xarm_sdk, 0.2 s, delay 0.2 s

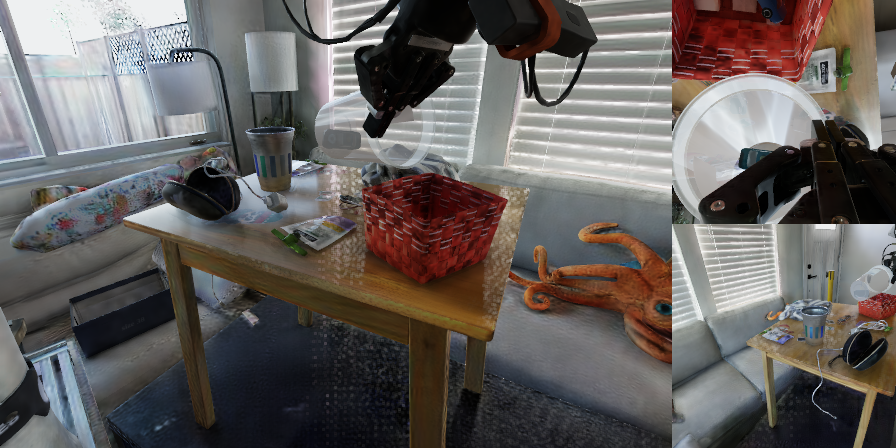R 419 -155 172, 1 56 -83, -100 8 4, 5. Camera 102 -429 226, 62 68 -39, 73 -68 -2
arm.set_servo_cartesian([418.7, -154.8, 172.0, 177.4, 33.7, -95.9])
arm.set_gripper_position(49)

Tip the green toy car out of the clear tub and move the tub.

arm.set_servo_cartesian([420.2, -166.1, 163.3, 179.4, 53.7, -92.1])
arm.set_gripper_position(0)
